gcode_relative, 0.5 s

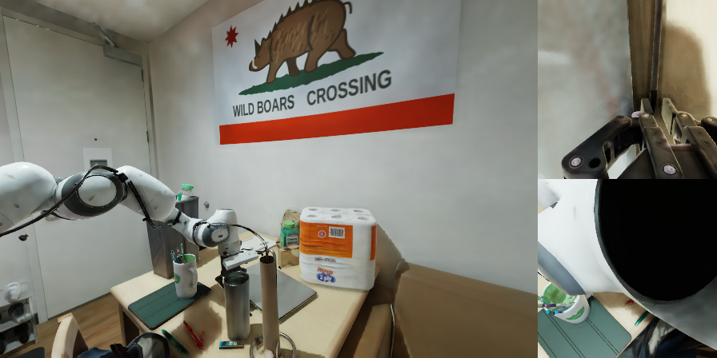R 728 36 14, -3 -12 -99, -98 21 0, 19. Camera 224 -624 575, 74 66 -11, 67 -75 -2

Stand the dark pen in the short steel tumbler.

G91 G1 X-1.9 Y9.6 Z28.3 A0.5 B0.4 C-0.8 S0.0
